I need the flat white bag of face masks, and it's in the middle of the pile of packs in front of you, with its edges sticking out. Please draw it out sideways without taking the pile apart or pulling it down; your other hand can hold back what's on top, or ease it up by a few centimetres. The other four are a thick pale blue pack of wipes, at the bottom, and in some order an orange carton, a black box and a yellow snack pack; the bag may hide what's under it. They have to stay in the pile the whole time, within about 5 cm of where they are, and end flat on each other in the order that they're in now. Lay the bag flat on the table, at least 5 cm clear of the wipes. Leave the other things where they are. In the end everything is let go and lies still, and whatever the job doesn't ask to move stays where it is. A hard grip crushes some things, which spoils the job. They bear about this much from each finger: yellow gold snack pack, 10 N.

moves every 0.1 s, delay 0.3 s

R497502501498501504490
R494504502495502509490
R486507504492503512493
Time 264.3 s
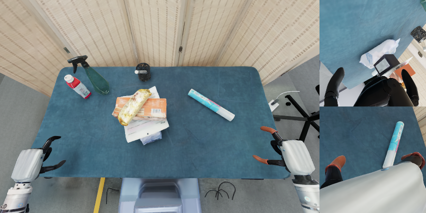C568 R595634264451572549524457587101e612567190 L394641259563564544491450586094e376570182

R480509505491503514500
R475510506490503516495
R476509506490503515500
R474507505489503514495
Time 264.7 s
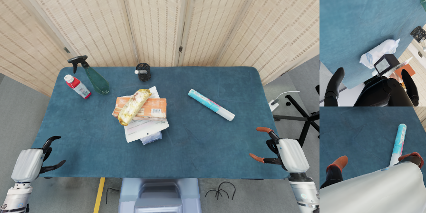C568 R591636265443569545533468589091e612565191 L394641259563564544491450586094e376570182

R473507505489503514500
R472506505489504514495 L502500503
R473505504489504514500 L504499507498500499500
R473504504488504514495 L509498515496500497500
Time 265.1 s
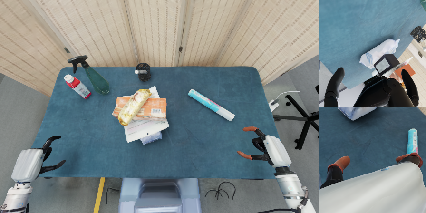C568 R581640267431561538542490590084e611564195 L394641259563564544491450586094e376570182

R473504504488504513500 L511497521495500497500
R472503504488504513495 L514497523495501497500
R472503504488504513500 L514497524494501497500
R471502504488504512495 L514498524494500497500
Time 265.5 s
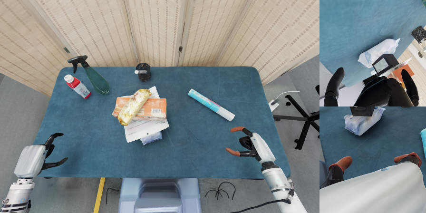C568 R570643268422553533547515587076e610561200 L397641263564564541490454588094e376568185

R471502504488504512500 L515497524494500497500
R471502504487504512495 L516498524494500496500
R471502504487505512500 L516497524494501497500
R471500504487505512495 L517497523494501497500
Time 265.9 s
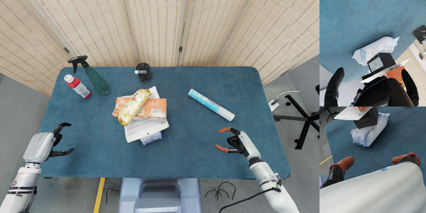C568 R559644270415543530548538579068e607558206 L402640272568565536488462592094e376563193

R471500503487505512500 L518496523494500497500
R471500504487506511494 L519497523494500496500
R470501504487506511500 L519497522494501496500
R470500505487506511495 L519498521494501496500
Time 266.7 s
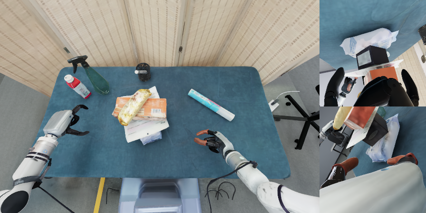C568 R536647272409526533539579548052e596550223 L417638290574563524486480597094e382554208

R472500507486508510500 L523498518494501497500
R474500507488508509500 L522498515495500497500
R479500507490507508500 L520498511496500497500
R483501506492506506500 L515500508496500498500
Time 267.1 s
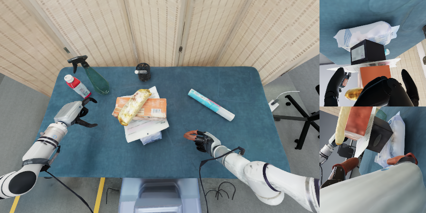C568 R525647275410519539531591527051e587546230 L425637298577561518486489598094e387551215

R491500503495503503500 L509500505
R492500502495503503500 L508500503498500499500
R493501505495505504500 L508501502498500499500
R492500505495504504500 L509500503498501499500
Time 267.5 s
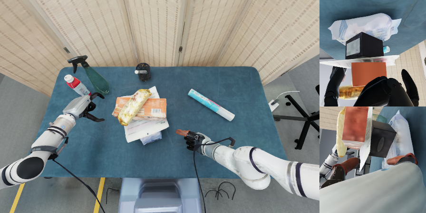C568 R517647277412516545523597512051e578543235 L432636303579559515486495599094e392548221

R493501503495503503500 L507501503498501499500
R493500504495503503500 L507501503498500499500
R496500502497502502500 L505501501
R496500502496504503500 L505501501
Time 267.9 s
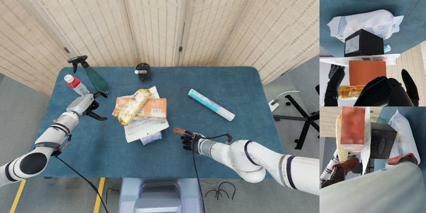C568 R515647279414515548519598503051e573541236 L435636304580558513486497599094e394547222

R496501503493507505500 L505501501498500499500
R496500502495504504500 L504500501
hold
hold
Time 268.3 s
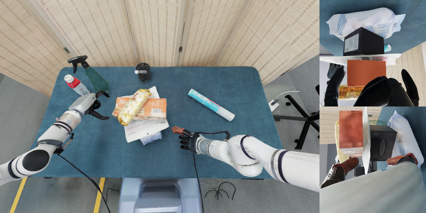C568 R512647280417514553513599494051e566539238 L438637304581557512486500599094e395547224

hold
hold
R497500502500500500495 L508499497
R494500503500500500495 L516498494500501500500
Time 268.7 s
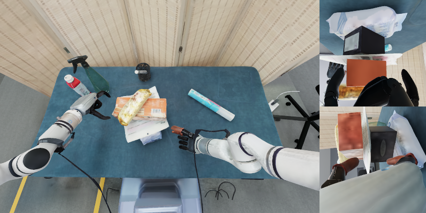C568 R512647280417514554512599492051e563538239 L438637305581557511486500599094e396546224

R489500505500499500495 L519499495
R486500506 L516500499501502500500
R485499507 L513501502500506500500
R486500507 L511500505500509500500
R487500507 L510500504500509500500
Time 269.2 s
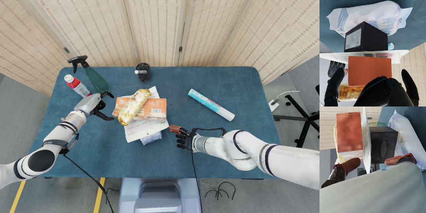C568 R509647282417514554511599492044e559538239 L443636303581557511487500599094e398546226

R488500506 L511501499500509500500
R492500504 L511501497500507500500
R496500503 L508501497500505500500
R499500501500500500488 L506501497
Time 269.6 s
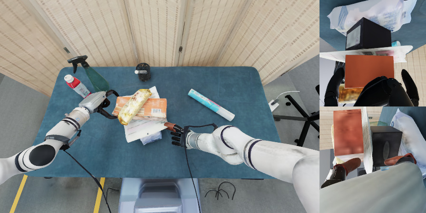C568 R504647284417514554511599492043e551538240 L448636305582557502498500600094e397547226

R499500500501500500488 L503501498
R500500500500500500468 L502501498500500500460
R500500500500501500473 L502501499500500500460
L501500499500500500476
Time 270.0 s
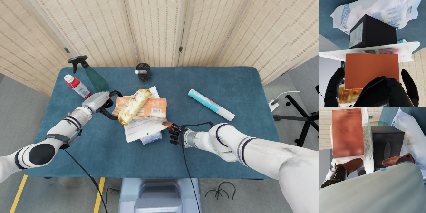C568 R502647285416514553512599493032e548538240 L450636304582557497504500600094e396548226

L501500499500500500476
L501500500500500500476
hold
L501498500
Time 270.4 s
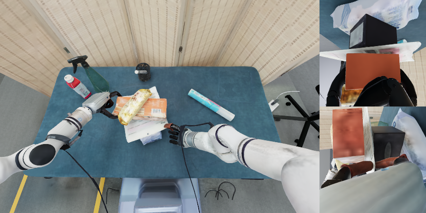C568 R502647286417514554512599493000e549538241 L451636304582557497504500600079e397548226

L500495500
L500493500
L500492501
L501493500
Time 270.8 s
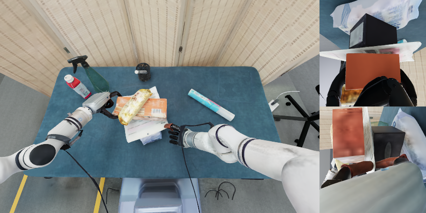C568 R502647286417514554512599493000e549538241 L451636303582557497504500600079e397548226

L500496500
hold
hold
hold
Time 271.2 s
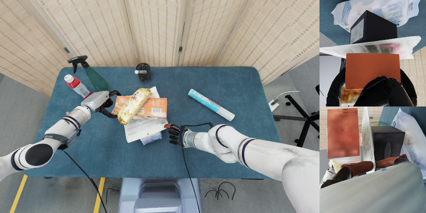C568 R502647285417514554512599493000e549538240 L451634303582557497504500600079e397546225

hold
R505499498
R510498496
R519498492
R526498490
R532498488
R533499488
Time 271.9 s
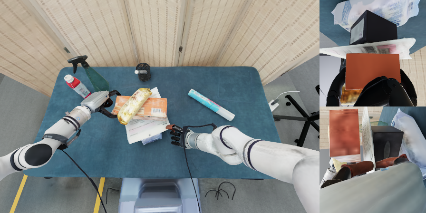C568 R506647283416514553512599493000e555537240 L451634303582557497504500600079e397546225

R525499491
R526499491500502500500
R530499488500503500500
R528500490500503500500
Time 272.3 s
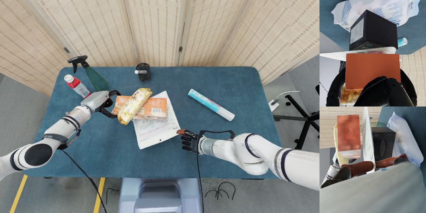C568 R517647279417514553512599493000e567537237 L451633303582557497504500600079e397546225

R527499489500503501500
R530499487500503500500
R528499489
R527499490500503500500
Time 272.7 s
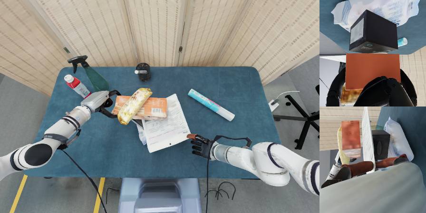C568 R528647274418514556512599492000e578537232 L451633303582557497504500600079e397546225

R530499488500503501500
R528500489
R527499489500502500500
R531500488501502500500
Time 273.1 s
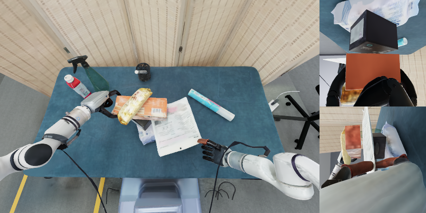C568 R539647269420514559512599492000e586537225 L451633303582557497504500600079e397546225

R529501489
R528503490499503500500
R530505488499503499500
R527506490
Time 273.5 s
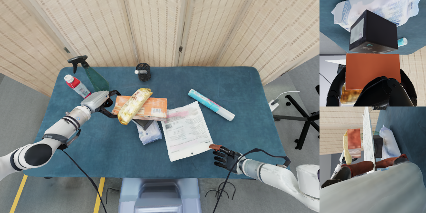C568 R551647263422514560512599492000e593536218 L451633303582557497504500600079e397546225

R523512491498502498500
R522519491497501497500
R521520491497501496500
R517523493496500495500
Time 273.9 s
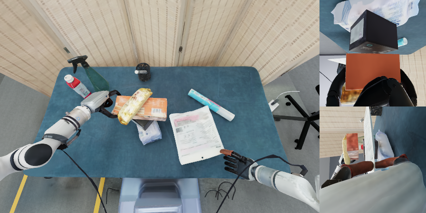C568 R562649259424516563513599490000e596537214 L451633303582557497504500600079e397546225

R516529493494500493500
R513525495495499494500
R508521497495499494500
R507520498494500493500
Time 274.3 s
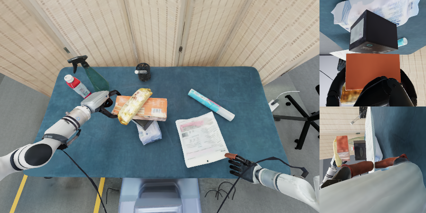C568 R570660255426527562520596483000e597542217 L451633303582557497504500600079e397546225

R505518499495499493500
R505514500496499494500
R503512500496499494500
R502510500496499494500
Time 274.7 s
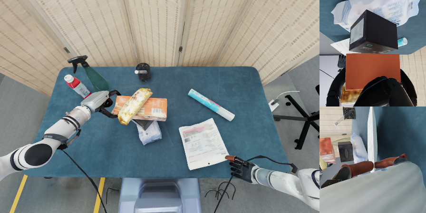C568 R573667254429536560527593476000e593546224 L451633303582557497504500600079e397546225

R502508501496499495500
R502507501497500496500
R502507501497500496500
R501508501497499495500
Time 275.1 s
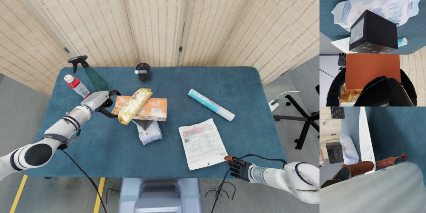C568 R574672253432545557535589471000e587548230 L451633303582557497504500600079e397546225

R501507501497499496500
R501503501
hold
hold
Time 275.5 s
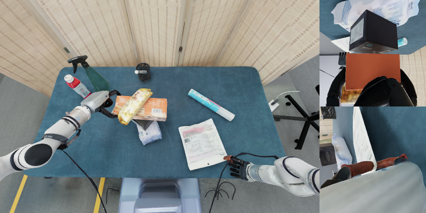C568 R574675253434552555539586467000e581549235 L451633303582557497504500600079e397546225

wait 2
R500503501499500498500 L500502500
R500506501498500496500 L500504500500500499490
R500509501496499494500 L500509500500500498490
R500511500494499493500 L500512500500500497490
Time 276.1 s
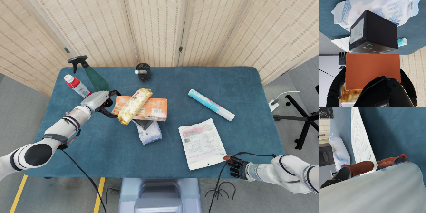C568 R575676253435553554541585466000e577550238 L451633303582557497504500600079e397546225

R500511500494499493500 L500514499
R499510500495499494500 L500513500500501499490
R498503500496498495525 L500511500
R497496501495498495525 L500509500
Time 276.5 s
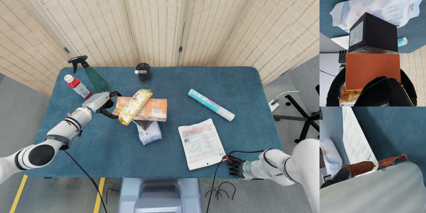C568 R575680253440562551547579460001e566553243 L451637303584555497504500600079e395550225

R496493501495499494539 L501507500
R496494500495499494528 L500504500
R498494497496499496535 L500502500500500499514
R500494497498498498524 L500502500500500499506
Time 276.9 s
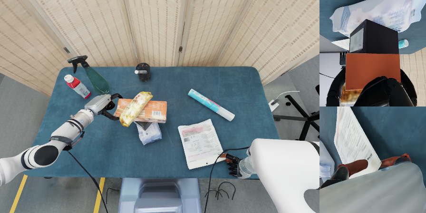C568 R574680253445570547553572455024e552556246 L451641303584554496504500600079e394555225

R505495494499499499519 L500502500500500500516
R509496490500500500512 L500501500500500500514
R515495487500501500507 L500501500500500500508
R517493485 L499501500
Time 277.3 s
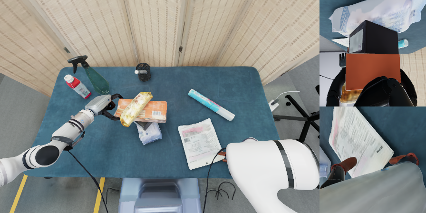C568 R574678252448574543557567453062e544556246 L451642304585553496504500600081e394556225

R516486486 L491501500
R514481487 L484500500500499500500
R511479490 L473497500500498501500
R510478492 L466493499500497501500
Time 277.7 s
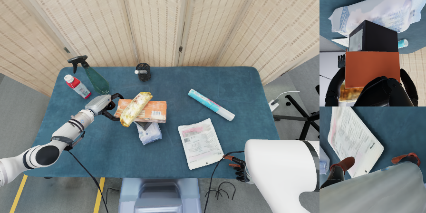C568 R580675247449574542558567453068e550552246 L450642304585553496504500600087e393556224

R506483496 L470493500
R504482497 L472485497500497500500
R504478496 L471475495500495500500
R503479497 L475472495500495501500
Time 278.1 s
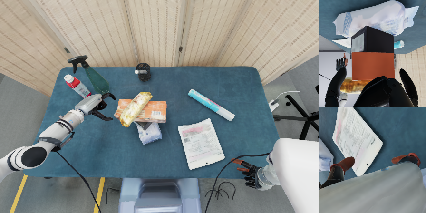C568 R584667244449574543557567452068e554544243 L440640304585553499501500600087e389555219

R502483498 L487474494500496500500
R500491499 L495486496
R500497499 L497496499
hold
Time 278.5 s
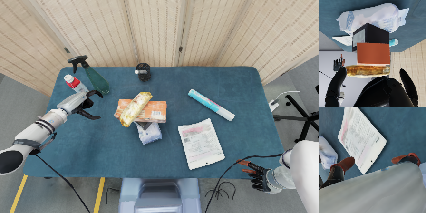C568 R586659242449574543557567452068e554538240 L430630302585553504495500600087e386548212

hold
hold
hold
hold
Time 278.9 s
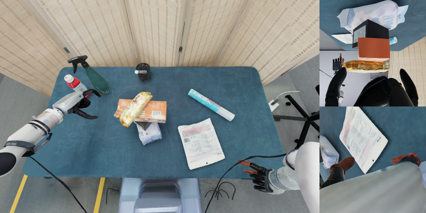C568 R586658242449574543557567452068e554537240 L430628302585553505494500600087e386545211

hold
hold
hold
hold
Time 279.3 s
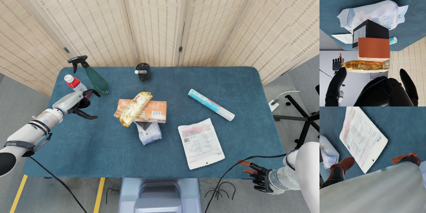C568 R586658242449574543557567452068e554537240 L429628301585553505494500600087e386545211

hold
hold
hold
hold
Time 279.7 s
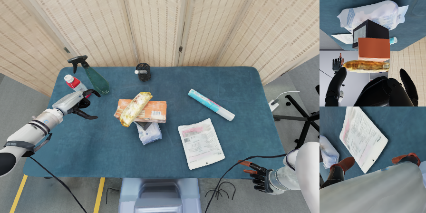C568 R586658242449574543557567452068e554537240 L429628301585553505494500600088e386545211

hold
hold
hold
hold
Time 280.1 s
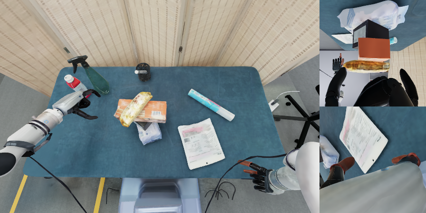C568 R586658242449574543557567452068e554537240 L429628301585553505494500600088e386545211

done
